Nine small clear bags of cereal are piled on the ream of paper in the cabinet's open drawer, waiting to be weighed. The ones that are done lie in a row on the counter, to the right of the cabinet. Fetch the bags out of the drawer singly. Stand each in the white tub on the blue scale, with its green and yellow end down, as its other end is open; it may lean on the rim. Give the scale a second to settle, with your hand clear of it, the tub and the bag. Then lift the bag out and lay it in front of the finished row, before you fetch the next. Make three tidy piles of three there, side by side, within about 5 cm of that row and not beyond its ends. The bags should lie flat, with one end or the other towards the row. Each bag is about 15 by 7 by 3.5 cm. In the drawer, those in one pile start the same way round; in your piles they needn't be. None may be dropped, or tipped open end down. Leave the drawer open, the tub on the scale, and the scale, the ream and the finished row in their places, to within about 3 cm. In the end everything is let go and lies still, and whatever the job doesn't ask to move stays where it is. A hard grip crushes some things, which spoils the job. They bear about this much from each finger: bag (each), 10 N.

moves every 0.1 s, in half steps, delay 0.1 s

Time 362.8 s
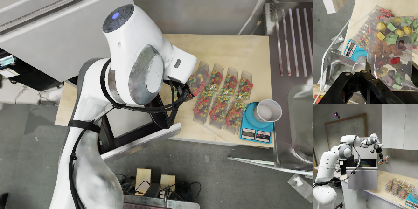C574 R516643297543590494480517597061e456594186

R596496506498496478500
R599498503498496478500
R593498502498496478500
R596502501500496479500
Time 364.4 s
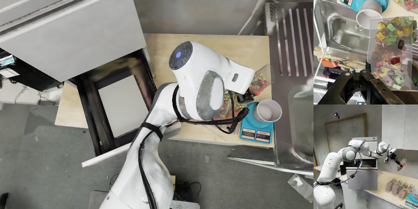C574 R569652298571570503485511598061e466600190

R583526483505496482500
R578524484505496482500
R581526483507496483500
R583528483507496483500
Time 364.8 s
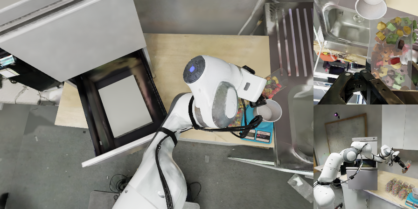C574 R581656297576564506486508599061e470602191

R576526483506496485500
R581530483506496485500
R581530486506496485500
R576528488506496485500
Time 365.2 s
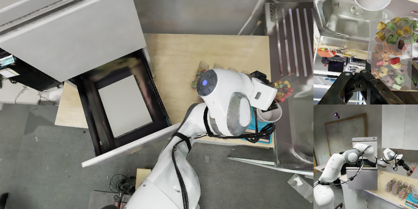C574 R593661295580560510485503599061e474606193

R579530490506496485500
R583530492506496485500
R578526496506496485500
R579534499506494485500
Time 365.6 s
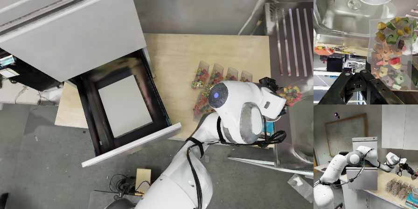C574 R604668293582556513485499599061e479610195

R577542502506494485500
R568540502503494486500
R555554504502496488500
R544562507501496489500
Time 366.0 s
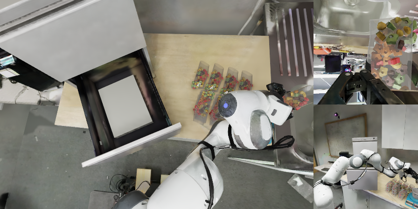C574 R613677291584552517484495599061e484617198

R530546508499496490500
R520544509498496492500
R514544508498496492500
R512548507498496492500
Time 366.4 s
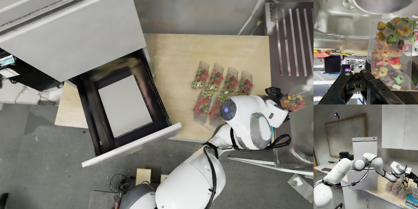C574 R615687292584551517483494598061e486624200

R510554506496496491500
R509556505496496491500
R505554507495496493500
R505532507495496493500
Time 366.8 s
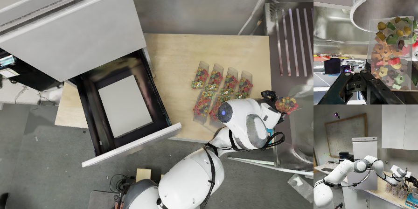C574 R616698292584551517483494598061e487629203

R507526508498496492500
R508520507498496492500
R509516505496496491500
R507516504495496493500
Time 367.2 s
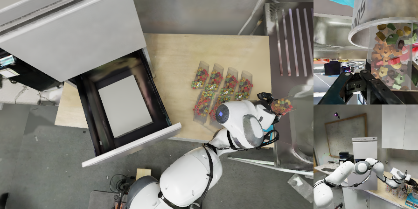C574 R616705292584551517484494598061e488633204

R507512504495496493500
R506508506497496494500
R507502504497496494500
R511498501497496494500
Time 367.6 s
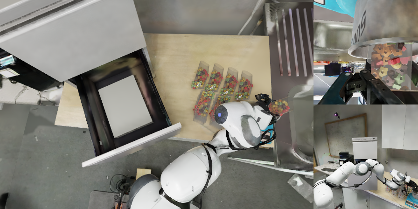C574 R616709293584551517484494598061e488636205

R516496500495496493500
R520494497495496493500
R520492497497496494500
R517490498497496494500
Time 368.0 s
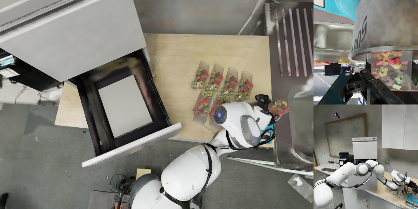C574 R617710292584551517484495599061e488638205

R513488501497496494500
R511486501497496494500
R510486503497494494500
R508486502497496494500
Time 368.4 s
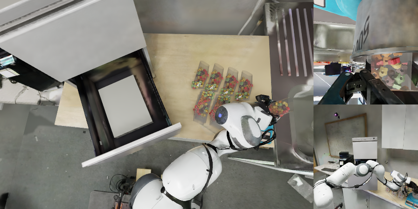C574 R617710292585550517483495598061e489638205

R507488499497496496500
R504492500
R502496501
hold
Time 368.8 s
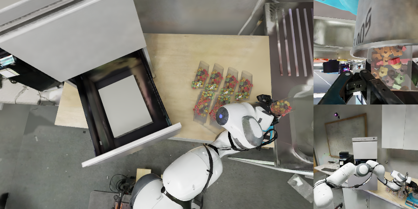C574 R618709292585549518482496598061e489638205

hold
hold
R500500500500500500527
R500500500500500500527
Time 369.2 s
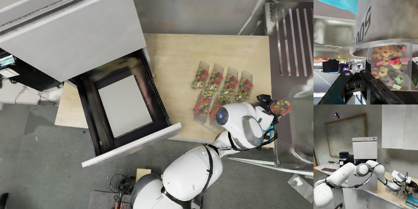C574 R618709292585549518482496598063e489638205

R498500499500500500525
R498500499500500500515
R498500499500500500506
hold
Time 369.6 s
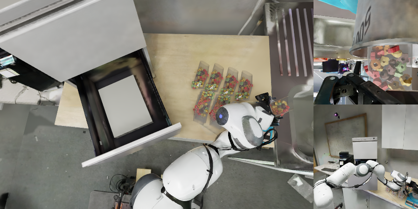C574 R618709292585549518482496598088e489638205

R492496498
R484492496
R474484492
R465480489
R454474483
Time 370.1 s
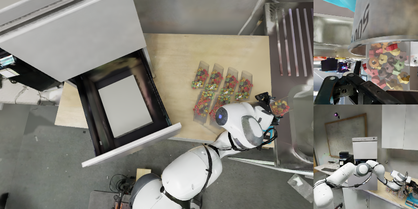C574 R617708293586547519480496598088e488637206

R446470478
R445458476485498506500
R445450476471494507500
R448444473457490508500
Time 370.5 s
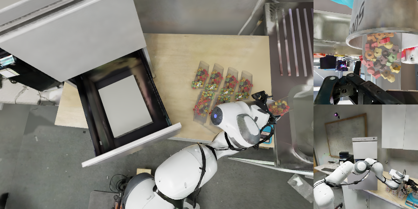C574 R613703294586547519478500598088e484632206

R447442472449490508500
R454462476420470503500
R463482477394448497500
R472500477376432492500
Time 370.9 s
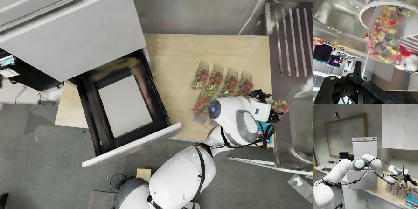C574 R608694293585550514466533588088e483625203

R481508478366424489500
R485506478363420487500
R485502482361420486500
R483498486360418483500
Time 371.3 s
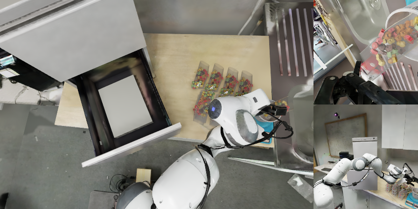C574 R608696292584552514446579530088e485623201

R484494488358416482500
R484494488360418483500
R485494489397440488500
R485494489397440488500
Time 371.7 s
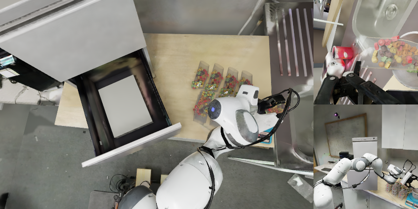C574 R608696292584552514458579455088e486622199

R485494489388434487500
R485494489377428486500
R487494490406446491500
R492500491430460493500
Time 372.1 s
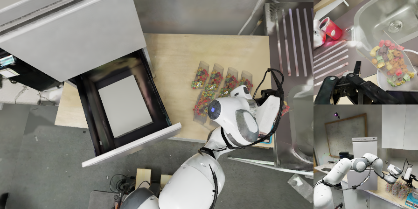C574 R608696291584553513486544411088e488621198

R493508492446470495500
R495514493454474497500
R496518495460478498500
R497520496467482497500
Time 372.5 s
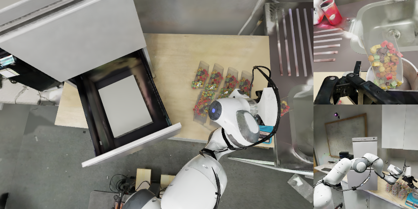C574 R608697291584553513502522402088e489621197

R498522499469484498500
R499524502469484498500
R501522503469484498500
R500514504478490499500
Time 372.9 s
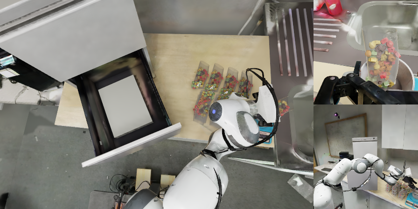C574 R609700290584553513511507401088e489622197

R500508504487494499500
R498504503493498501500
R498502503
R496502503
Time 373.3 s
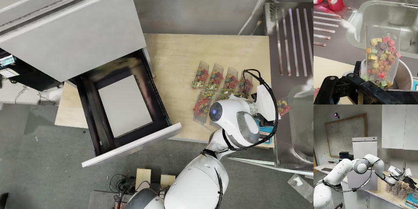C574 R609701290584553513514503401088e490623197

R495502504
R496504503
R497502501
hold
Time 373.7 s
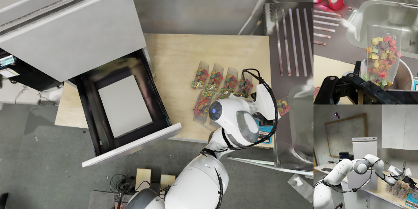C574 R608701291583554512514501401088e490623197

hold
hold
R507506504499496497500
R514512508498492495500
R528520511498492495500
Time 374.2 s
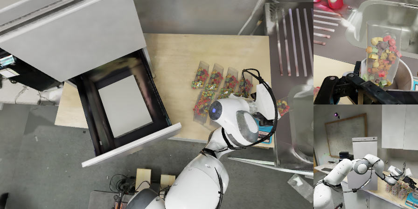C574 R609701291584554512514500401088e491624197

R541526514500492496500
R547528515501494498500
R546526517501494498500
R539522520503494499500
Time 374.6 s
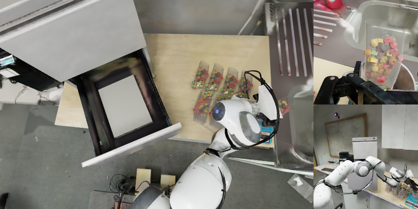C574 R615705290584552512515498401088e494629198

R525514521504494500500
R518512521504494500500
R514510520504496500500
R513510519
